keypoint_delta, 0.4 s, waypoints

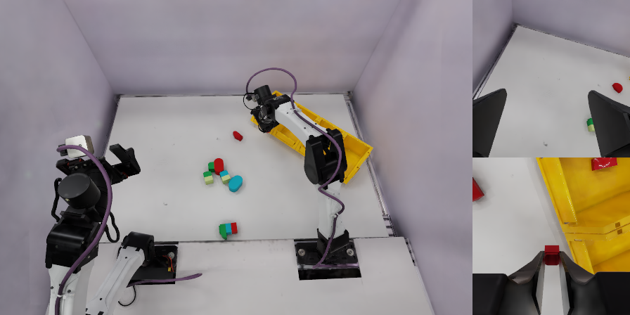R 125 849 652, -5 87 49, 86 -21 47, 14. L -325 580 354, -18 13 98, 96 -18 20, 95. Camera 947, 0 86 51, 100 0 0

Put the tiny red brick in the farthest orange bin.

R524520597535465557510463540 L500500500
